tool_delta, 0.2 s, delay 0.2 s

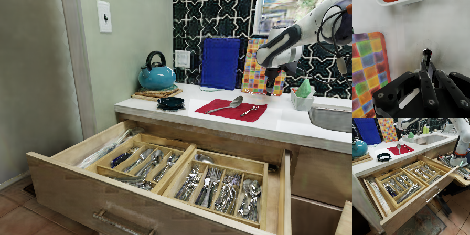R 495 260 1119, 15 92 35, -45 38 -81, 12. Camera 298, 0 34 94, 100 0 0

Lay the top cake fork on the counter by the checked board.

R499496516500499500488
